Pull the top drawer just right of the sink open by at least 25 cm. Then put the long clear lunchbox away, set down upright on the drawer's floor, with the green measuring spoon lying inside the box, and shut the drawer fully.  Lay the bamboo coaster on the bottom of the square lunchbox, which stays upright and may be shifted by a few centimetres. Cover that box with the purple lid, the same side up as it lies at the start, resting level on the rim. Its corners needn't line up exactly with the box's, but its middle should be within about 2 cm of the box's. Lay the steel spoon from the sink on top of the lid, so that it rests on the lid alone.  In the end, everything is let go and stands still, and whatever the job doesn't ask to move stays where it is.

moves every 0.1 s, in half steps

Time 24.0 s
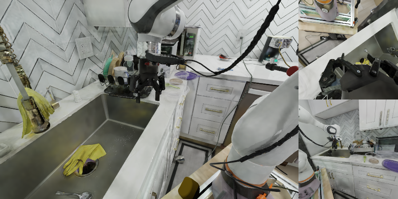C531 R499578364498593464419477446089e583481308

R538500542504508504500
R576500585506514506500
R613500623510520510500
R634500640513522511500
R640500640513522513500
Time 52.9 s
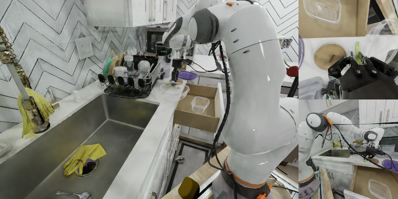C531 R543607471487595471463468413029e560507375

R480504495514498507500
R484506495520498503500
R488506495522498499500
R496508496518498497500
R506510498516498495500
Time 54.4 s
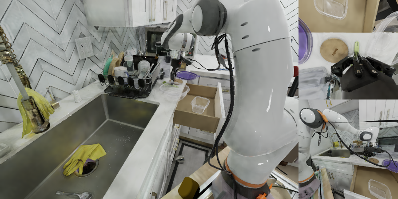C531 R541606474487598488463484409004e560501369

R516474497500500496492
R520434499
R522414499
R520398499
R514420497
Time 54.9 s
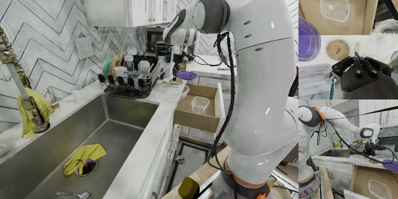C531 R544597475489599490463486408000e561499367

R508448496
R504474494494500498500
R502486494494500498500
R502488498
R500492502
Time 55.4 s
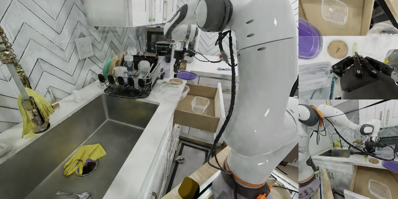C531 R545593474489599488463485408000e562498366

R500496504
R498500504
R496504502
R496504502
R498504502
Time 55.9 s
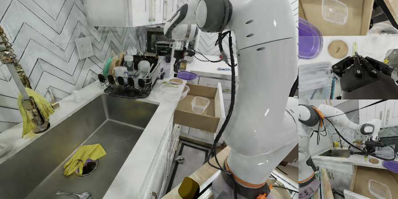C531 R545592475489599487463484409000e562498366

hold
hold
hold
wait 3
R482514497500502490516
R464530498499504480516
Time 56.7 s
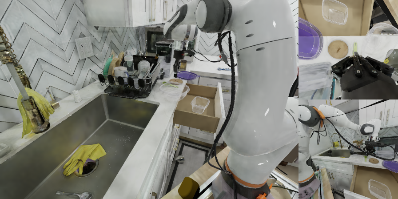C531 R545593475491599487462485409007e561499367

R452544496501504474525
R446554498501504474516
R462558502503502482509
R482560505504502490500
R500550508504502496500
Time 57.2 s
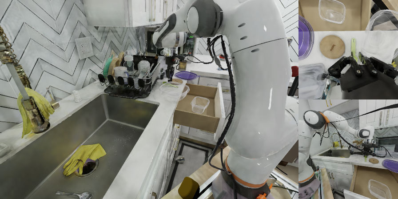C531 R537602473503599486459488409028e556502369

R508542506
R508530502
R506524500
R504518498
R504514496
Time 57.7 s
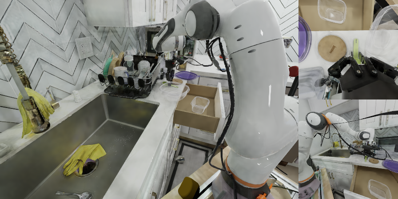C531 R538607474504599486459489410028e555504370

R504512496
R504510496
R502508496
R502506498
R502506498
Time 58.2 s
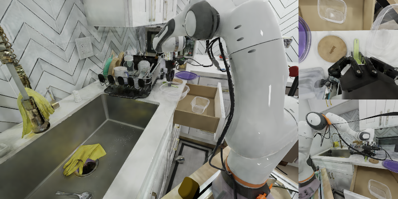C531 R538608474504599486459489410028e555504370

R502504496
R502504494
R502504492
R502504492
R500504492
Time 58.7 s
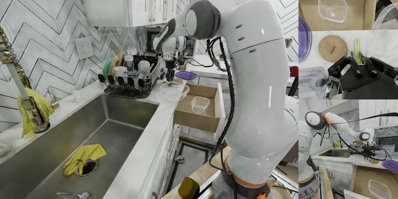C531 R538608474503599488459490409028e555503370

R500504492
R500504492
R500504494
R500504494
R500504494
R500504496
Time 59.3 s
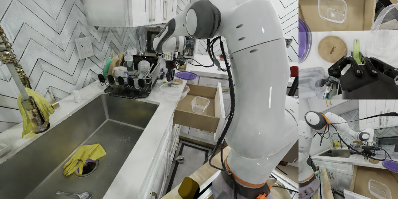C531 R538608474504599488459491409028e555503369

R500500496498500500472
R498498496498500500472
R498498496498500500475
R496498496498500500482
R496498496498500500482
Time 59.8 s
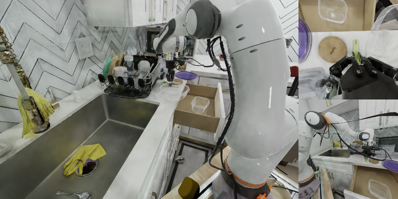C531 R538608474504599488458491410018e555503369

R496498496498500500482
R500476498
R502454502
R512426507
R521398515
R521398521
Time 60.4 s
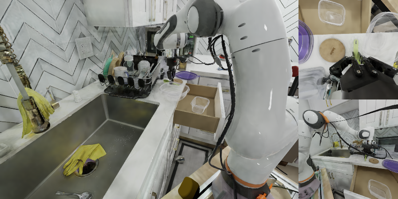C531 R540602472503599486458488410018e556501368

R519410521
R515440519
R511462520
R511476520
R509480520
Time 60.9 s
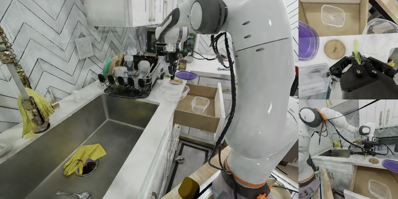C531 R540595472502599486457488410018e557499366

R509480522
R509480522
R509482520
R507488516
R503496512
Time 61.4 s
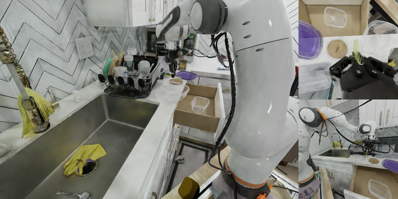C531 R542592474503599487457490410018e558499366

R498504506
R498506504
R498506500
hold
hold
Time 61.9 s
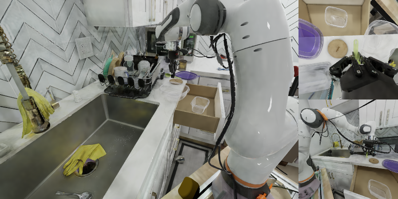C531 R542593475504599487458490410018e558500367

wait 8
R532502499500528498490
R566506497498558496490
R594510498498582494490
R606516495496594494490
R604520491496600496490
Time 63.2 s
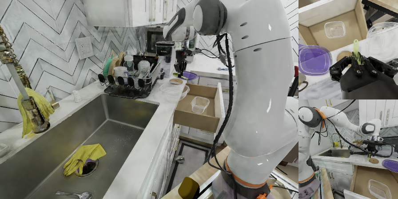C531 R557593476504599485429492430018e561500368

R596522492496602498490
R592524494496604498490
R590524496496604496490
R590526498496604496490
R588526498496604496490
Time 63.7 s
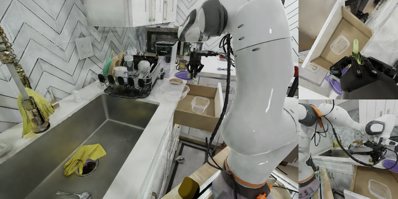C531 R578596475498599483401495485018e566501370

R588528500496602496490
R586530500496600496490
R576546503498590496490
R564564505498580496490
R544598508500562496490
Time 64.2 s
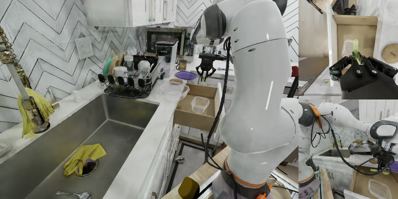C531 R594600474492598483406499535018e569503373

R530626511500548496490
R513654511502532498490
R502672510502522498490
R496674510504516500490
R494670510504512500490
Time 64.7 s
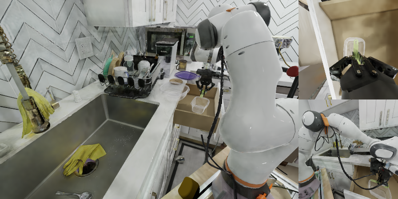C531 R598630473491598483414501551018e569512382

R497652512504510500490
R499638512504508502490
R501608514504506502490
R503582516506504502490
R503548520506504502490
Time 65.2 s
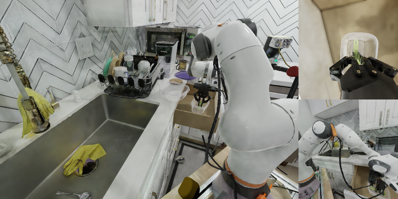C531 R598652472492598482415502553018e568523388

R501522522506502502490
R499510522506502504514
R499506522506504504508
R499508518506504504508
R499510516506504502500
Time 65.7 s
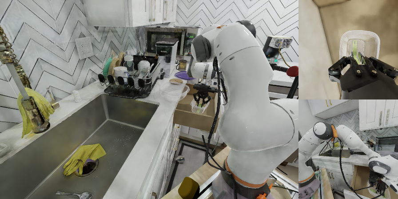C531 R598653473492598483415502553026e568524389

R499510514506504502500
R499510514504504502500
R499510514504504502500
R501510512
R502508508
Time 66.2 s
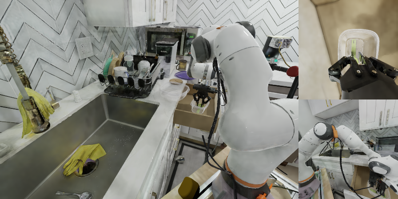C531 R597654474491598485416500554026e568525389

R502504504
hold
hold
hold
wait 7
R504456496
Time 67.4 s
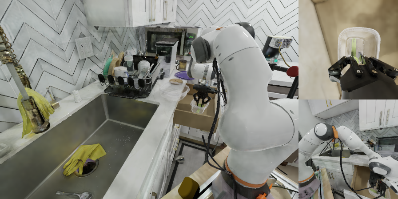C531 R598654475491599485416500554026e568525389

R508412496
R519370485502494500500
R527340471504490498500
R546328446508484496500
R559328421510478494500
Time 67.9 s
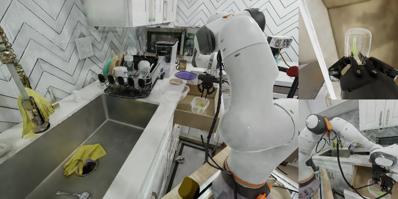C531 R605632477493599491414499550026e570514383

R576352401510476494496
R585378390512476493500
R607428383512480493485
R623470383510482494489
R613514393508484494483
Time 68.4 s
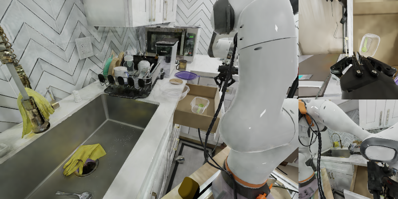C531 R626614461497600498408498540011e575498368

R600540410506486494493
R550574442504490496494
R505598474502492496500
R470588499
R457574516
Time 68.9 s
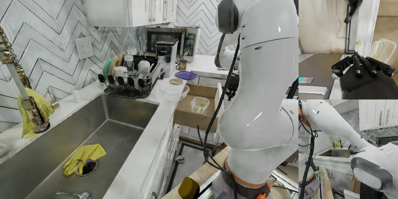C531 R635625452499600499407499536004e578498368

R457544520
R459520520
R443506526506502506496
R427502533511504514514
R398504544513504525500
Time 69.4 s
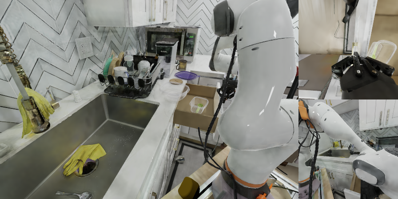C531 R628631454497600500406497535007e577500371

R370506554515502533500
R350504561518500541492
R342500561518498543486
R346498557518498547488
R356496552518498549500
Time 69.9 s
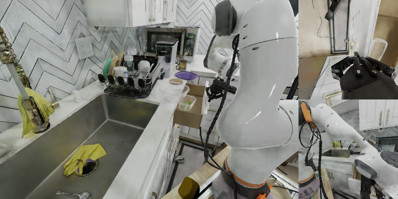C531 R605634464474596511411472535004e578501372

R356498552518498553500
R356500552518496555500
R356504554520496557500
R354506554521496559496
R362506550518496553514
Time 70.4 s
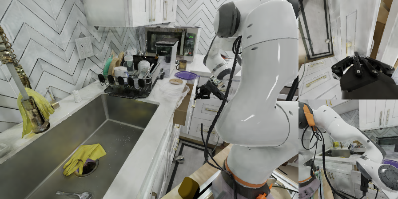C531 R584635471447582522424443530003e581504374

R374506548514496547500
R398504538509496532500
R415498534505496520492
R435492527503496512486
R449490522502496508489
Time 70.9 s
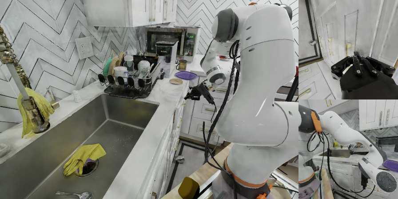C531 R567636478433570526435428525005e582509379

R463492516
R469494513
R470494511
R472494511
R474494511
R474494511
R474494511
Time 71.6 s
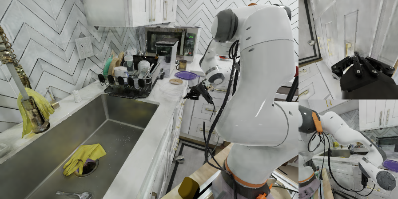C531 R565636478433569526435428524004e582509379

R476494511
R480494509
R488494505
R492494502
R492494502
R492494502
R492494502
R492494502
R492494502
R492494502
R492494502
R492494502
R492494502
R528474489
R563452475
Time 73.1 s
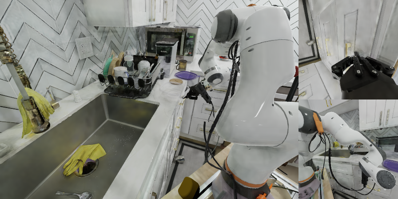C531 R564636479432568526436427523004e582510380

R571410471494504492496
R577376465487508481514
R556342462481512467500
R530322459476514459500
R499338470474516453492
